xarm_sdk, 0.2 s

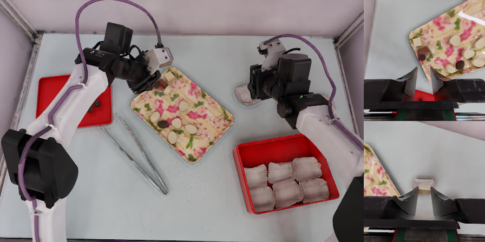R 521 -223 86, 73 20 -65, 27 -96 1, 34. L 526 115 75, 30 -53 -79, -91 -41 -8, 34. Camera 161 0 750, 33 1 -94, 2 -100 0
right.set_servo_cartesian([520.6, -223.3, 85.9, 179.2, -49.2, 16.4])
right.set_gripper_position(351)
left.set_servo_cartesian([526.2, 115.2, 74.8, -174.6, -37.2, -69.1])
left.set_gripper_position(348)

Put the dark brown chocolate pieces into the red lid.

right.set_servo_cartesian([521.6, -222.0, 74.7, 180.2, -49.8, 17.2])
right.set_gripper_position(238)
left.set_servo_cartesian([534.2, 102.0, 73.2, -172.7, -39.3, -73.3])
left.set_gripper_position(340)
